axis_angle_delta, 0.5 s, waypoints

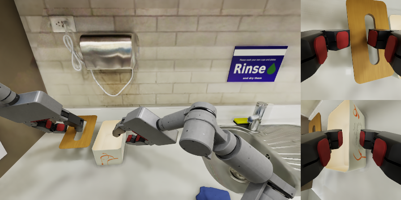R 665 123 89, 54 57 -62, 4 -75 -66, 57. L 695 386 110, 54 -16 -83, -6 -99 15, 20. Base. Camera 124 -1 547, 90 -1 -44, -2 -100 -1

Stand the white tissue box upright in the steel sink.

right position: 0.0 0.0 -2.1; rotation: -0.34 0.94 0.08 0.3; gripper: 6.6
left position: 0.0 0.0 0.0; gripper: 1.1
base: 0.0 0.0 0.0
